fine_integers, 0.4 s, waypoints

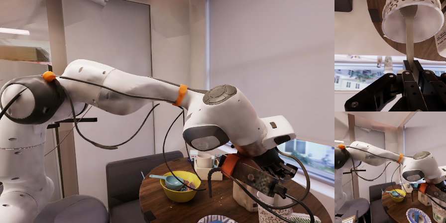R 689 -291 193, 70 1 -72, -2 100 0, 9. Camera 203 -564 437, 42 90 -10, 90 -43 -2
68884,-29139,19337,-208,23709,63,948

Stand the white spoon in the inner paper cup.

68832,-29155,17405,-38,23540,67,0
